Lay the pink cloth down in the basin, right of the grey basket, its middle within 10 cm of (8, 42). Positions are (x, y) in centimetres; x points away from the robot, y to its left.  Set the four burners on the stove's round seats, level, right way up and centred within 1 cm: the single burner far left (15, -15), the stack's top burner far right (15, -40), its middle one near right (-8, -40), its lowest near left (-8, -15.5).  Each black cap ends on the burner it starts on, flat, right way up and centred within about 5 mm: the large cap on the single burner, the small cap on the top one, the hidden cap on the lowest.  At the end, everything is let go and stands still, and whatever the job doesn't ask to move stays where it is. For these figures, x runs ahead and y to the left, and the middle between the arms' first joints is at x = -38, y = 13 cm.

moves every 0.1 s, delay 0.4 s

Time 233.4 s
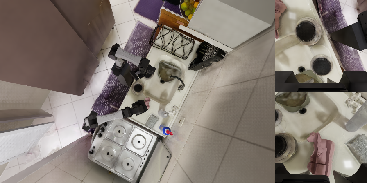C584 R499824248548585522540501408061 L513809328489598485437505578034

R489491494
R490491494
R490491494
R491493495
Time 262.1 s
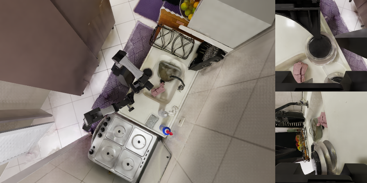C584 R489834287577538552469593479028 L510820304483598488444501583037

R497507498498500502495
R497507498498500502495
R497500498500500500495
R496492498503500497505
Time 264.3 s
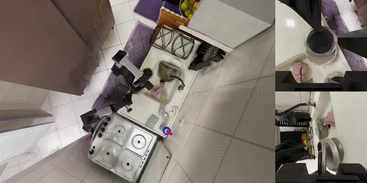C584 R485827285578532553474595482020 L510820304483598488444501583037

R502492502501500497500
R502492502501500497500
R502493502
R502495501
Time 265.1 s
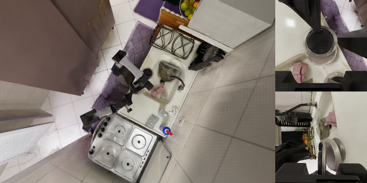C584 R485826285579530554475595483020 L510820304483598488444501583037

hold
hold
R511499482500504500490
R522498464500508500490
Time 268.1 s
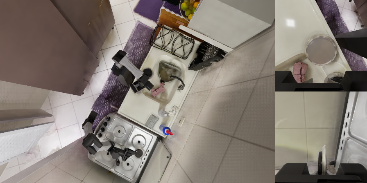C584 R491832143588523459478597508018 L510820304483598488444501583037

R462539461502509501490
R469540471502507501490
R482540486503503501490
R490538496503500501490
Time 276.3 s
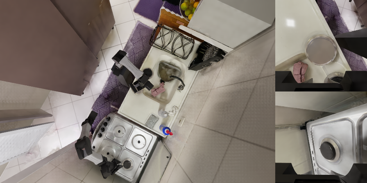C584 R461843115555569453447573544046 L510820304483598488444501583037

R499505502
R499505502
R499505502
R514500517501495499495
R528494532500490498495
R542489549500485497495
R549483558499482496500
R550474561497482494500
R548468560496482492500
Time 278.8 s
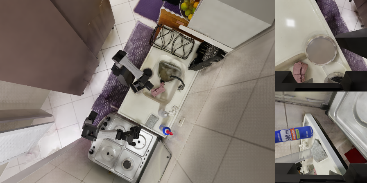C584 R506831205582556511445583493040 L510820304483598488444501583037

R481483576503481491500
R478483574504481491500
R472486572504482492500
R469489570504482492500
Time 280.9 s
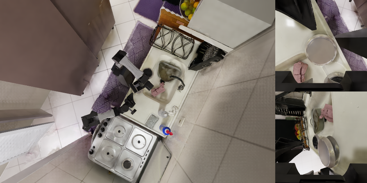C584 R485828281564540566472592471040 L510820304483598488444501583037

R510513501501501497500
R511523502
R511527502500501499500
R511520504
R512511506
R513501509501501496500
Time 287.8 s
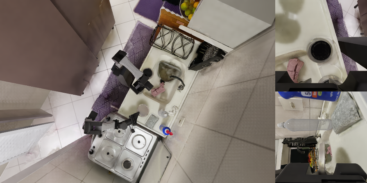C584 R502823238590522537479597491013 L509822305485598487430498571044

R466517430500518508490 L482505503502458498500
R462518432501518508490 L482504502502458498500
R456519435501518508490 L483504502502458498500
R452520437501519507490 L482505502502458498500
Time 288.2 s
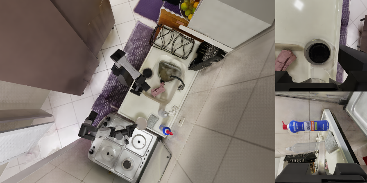C584 R497823210595526516475597495013 L503824306489599487410496543044

R448521441502519507490 L482505503502458497500
R445523445502519507490 L481506503503458497500
R441523449502519506490 L482505503502460497500
R438523453502519506490 L483505502502461498500
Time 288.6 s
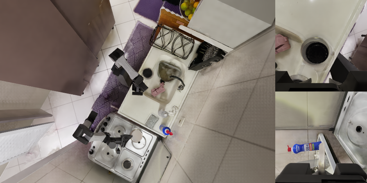C584 R484824182595529490471596502013 L497826307495599489400495500044

R435524459502519505490 L485505503502467498500
R434523462501520504490 L487504502501472498500
R432523467500520504490 L490503502501480498500
R431522471500520504490 L493502501500485498500
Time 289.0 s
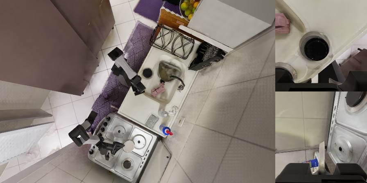C584 R468827163589532469469595509013 L491828309499600492406496467044

R433523476499519503490 L496500500499491498500
R436524480499519503490 L497500499499495498500
R449530488501515502490 L498499499499498498500
R460534494502511502490
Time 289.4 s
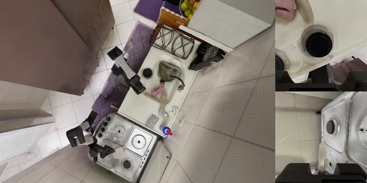C584 R442834146575537445469593521013 L487830310501600496420498440044

R478534501503505502490
R490531506504501501490
R498524507503499501490
R500519507
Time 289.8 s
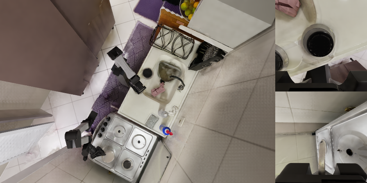C584 R421841138559539429473592528013 L486830310502600497423499436044

R500514506
R500510506
R500508506
R500508506503499501490
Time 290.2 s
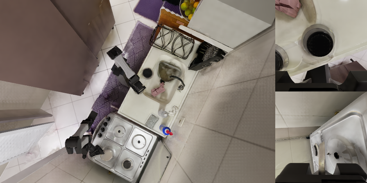C584 R417849138556542429474591533013 L486830310503600496424499436044

R500509507504499501490
R499510507504499501490
R500510507504499501490
R500509506504499500490
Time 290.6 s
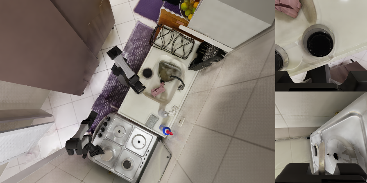C584 R417850138556541428474591531013 L486830310503600496424500436044

R500507504503500500490
R500504502
R499502501
hold
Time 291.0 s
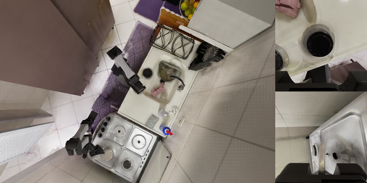C584 R417851139556542428473591532013 L486830310503600496424500436044

hold
hold
hold
R499504499500500500508
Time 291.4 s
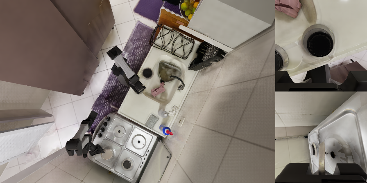C584 R417852140556543429473590533013 L486830310503600496424500436044

R498507498
R497511498500500501500
R497509495499499502500
R497511496500500503500
R496515498501501504500
R495519500503501505500
R494522501504502505500
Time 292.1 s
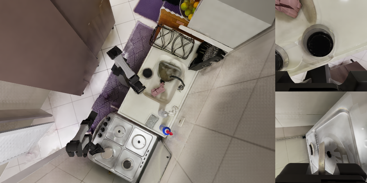C584 R416855141556545431473589536014 L486830310503600496424500436044

R494525502506502506500
R494527504507503506508
R494527505508503506500
R493528505509503506500
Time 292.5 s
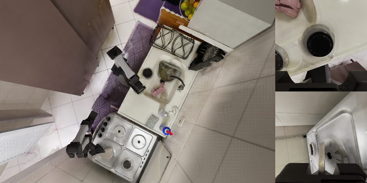C584 R417856140558542431473591532014 L486830310503600496424500436044

R494526505509503506508
R494525505509503506500
R493524506509504506500
R493523506509504505500
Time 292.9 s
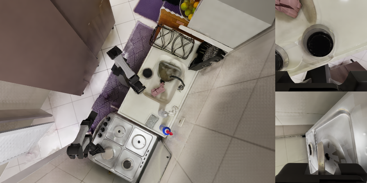C584 R417858140558542431472591532016 L486830310503600496424500436044

R493522506508504505500
R494521506508504505508
R494520506508504505500
R494520505508504505500
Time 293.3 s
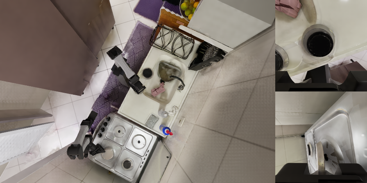C584 R417859139559543431471590532017 L486830310503600496424500436044

R494518505508504505500
R495515504507503504508
R496510503505502503500
R497507502504502502508
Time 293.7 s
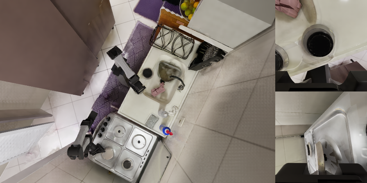C584 R416860140558543431471590532018 L486830310503600496424500436044

R499503501
R500500500500500500508
hold
hold
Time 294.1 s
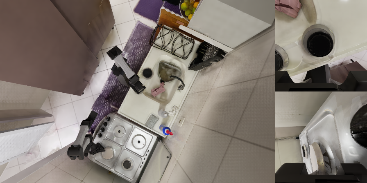C584 R415864141555549432469587538021 L486830310503600496424500436044

hold
hold
hold
hold
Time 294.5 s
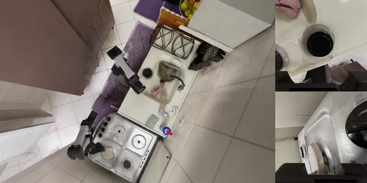C584 R415865141554551433469586540022 L486830310503600496424500436044

hold
R500501503503500501527
R499504506507500502527
R498503507508500504520
R496509511512501506500
R496508512511500507500
R495504511509500507500
R495503513508499505500
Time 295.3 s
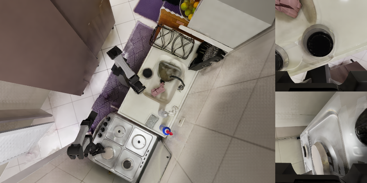C584 R416862140555550433469587539047 L486830310503600496424500436044

R495500514507498504500
R495499517506498502500
R495499520507498501500
R496497520508499500500
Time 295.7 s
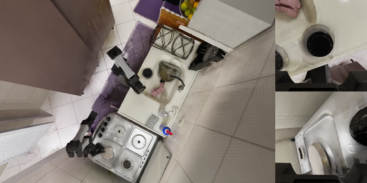C584 R414863141550559436464581546047 L486830310503600496424500436044

R497494519508499499500
R501487516508499499500
R503480512507499499500
R507468502502498498500
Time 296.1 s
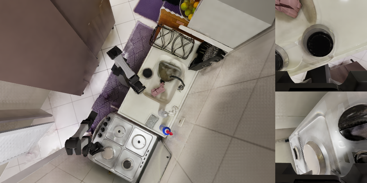C584 R411864145546565440460576552046 L486830310503600496424500436044

R509458491497498498500
R512454483494497497500
R513453479492497497500
R512460481492497496500
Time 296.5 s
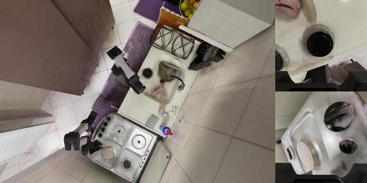C584 R409863151542574448458567561046 L486830310503600496424500436044

R511465484492497495500
R510474487493498494500
R510477488492498494500
R510478486491498494500
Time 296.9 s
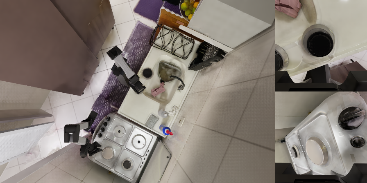C584 R410853148540575447455567560046 L486830310503600496424500436044

R510477484490498494500
R510476484489498494500
R510476483489498494500
R510477484490498494500
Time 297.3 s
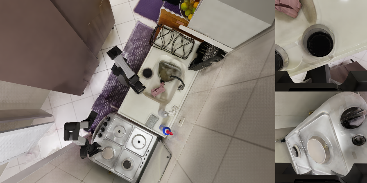C584 R410852148540576449455565561046 L486830310503600496424500436044

R508481485491498495500
R506487489493498496500
R503492494496499497500
R501497498
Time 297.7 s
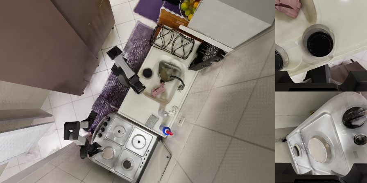C584 R411850148541575448455567560046 L486830310503600496424500436044

hold
hold
R498502501
R499502501
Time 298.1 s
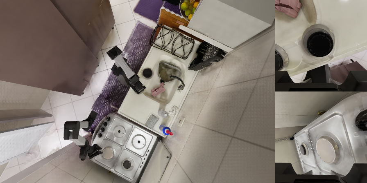C584 R413846144545569444457572554046 L486830310503600496424500436044

R499502501
R499502501
R499502501
R499502501
R499502501
R499502501
R513496502500501501500 L501504501505501504500
R526491503500502500500 L502507503510502508500
R542483507498500500500 L506511500515503511500
R548479509497499499500 L511512496516504512500
R550477512497499499500 L514512493514504511500
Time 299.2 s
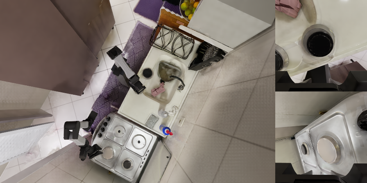C584 R413845144545569443457573554046 L486830310503600496424500436044

R549477513497500498500 L515512493514503511500
R549476516496500498500 L514514493511502509500
R548477519496500498500 L513516494509502507500
R547477523497500498500 L510516497506501504500
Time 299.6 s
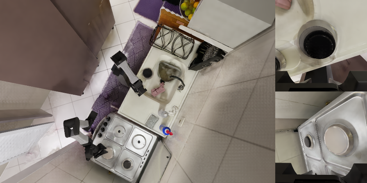C584 R428840148550566444454575548046 L487834309492599511422500438044

R546476526497501497500 L507514499504501503500
R544476530497501497500 L507511500
R542476533497501497500 L507509499
R540476537497500497500 L507507499
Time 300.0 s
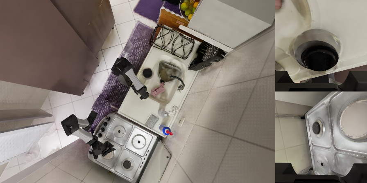C584 R447833156557562446452579540046 L490840307482596522420499439044

R539475540497500497500 L507506498
R536475544497500496500 L507506498
R534476547498500496500 L507506498
R531479552498500497500 L508506496501500500500
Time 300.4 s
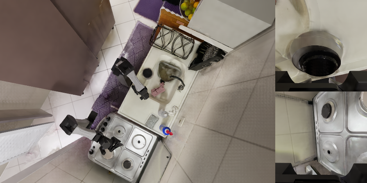C584 R462826168563558448453581533046 L490842307480595525420499440044

R529480554499500497500 L509504494
R525482559499499498500 L511501490
R522483560499499498500 L511498489
R517483564499498498500 L512497487501500500500
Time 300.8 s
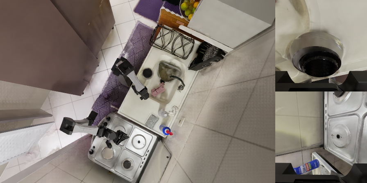C584 R478816188572551452456586525046 L490842307480595525420499440044

R515483567499498497500 L512498487
R510485563499497498500 L513498485
R508487557499498498500 L514499483
R505492539499499499500 L515499481
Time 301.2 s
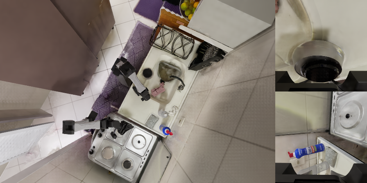C584 R487808208578547458458589521046 L492843305480595525420499440044

R503496526499501500500 L516499480
R501502510 L516499479
R500504501498503502500 L516500479
R500506496498503502500 L515501479
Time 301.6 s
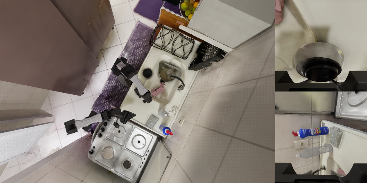C584 R492800236585542468462591517046 L497843299480594526420499440044

R500506497498502502500 L514502480
R500505498 L513502482500500500500
R500505498 L511502483
R500505499 L510502485
